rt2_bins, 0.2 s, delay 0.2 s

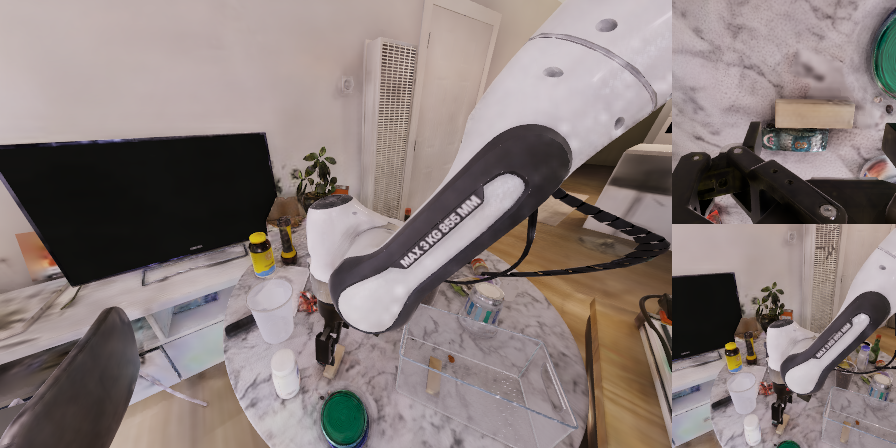R 557 324 72, -1 0 -100, -40 92 0, 88. Camera 331 530 527, 65 -61 -44, -69 -72 -3

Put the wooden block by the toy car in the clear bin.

0 128 128 118 128 128 128 0
